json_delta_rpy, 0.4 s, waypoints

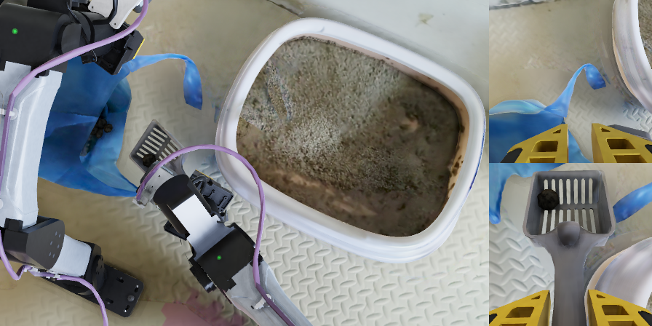R 202 109 157, 45 48 -75, 89 -22 39, 21. L 346 266 313, 51 -13 -85, -24 -97 0, 11. Camera 39 -65 1136, 24 11 -97, 41 -91 0

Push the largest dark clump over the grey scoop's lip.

{"right": {"position": {"x": 5.8, "y": 61.8, "z": 0.1}, "rotation": {"roll": -1.4, "pitch": -7.7, "yaw": -2.6}, "grip": 0.00}}
